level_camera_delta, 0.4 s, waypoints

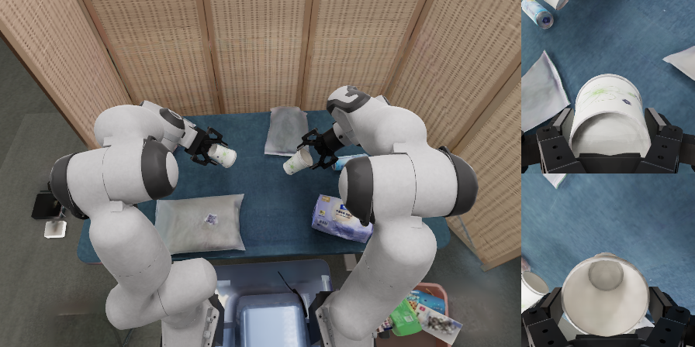R 155 924 655, -66 75 -5, 58 47 -66, 72. L -159 953 693, 68 73 2, -50 48 -72, 62. Camera 1121, -1 84 54, 100 1 0

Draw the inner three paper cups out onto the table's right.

R506540503502504458499 L494543509500499544499
